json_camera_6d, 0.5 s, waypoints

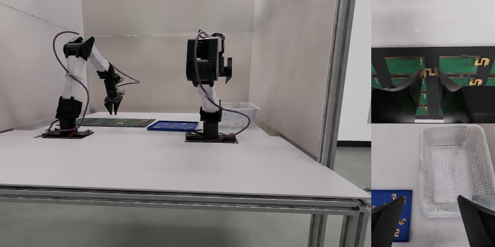R 149 -214 1093, 14 26 96, 99 3 -15, 94. L -436 -69 1341, 3 83 56, 99 4 -10, 27. Camera 226, 0 -98 -18
{"right": {"position": [0.149, -0.214, 1.093], "rotation": [0.070, -0.965, 0.254, 0.988, 0.032, -0.152], "gripper": 0.094}, "left": {"position": [-0.436, -0.069, 1.341], "rotation": [0.105, -0.558, 0.823, 0.994, 0.036, -0.103], "gripper": 0.027}}

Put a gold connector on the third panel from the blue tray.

{"right": {"position": [0.149, -0.214, 1.093], "rotation": [0.070, -0.965, 0.252, 0.988, 0.032, -0.153], "gripper": 0.094}, "left": {"position": [-0.442, -0.064, 1.347], "rotation": [0.100, -0.561, 0.822, 0.994, 0.027, -0.103], "gripper": 0.020}}
